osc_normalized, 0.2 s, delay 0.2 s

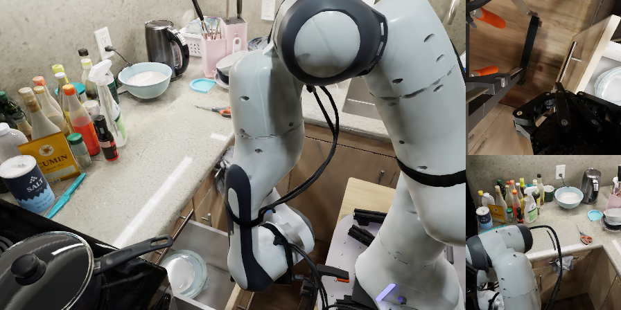R 274 64 -129, -10 0 -99, 94 31 -10, 0. Camera 167 482 674, 32 -69 -65, -91 -42 0

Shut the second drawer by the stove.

[-0.012, -0.004, -0.178, -0.002, 0.008, -0.095, 1.00]
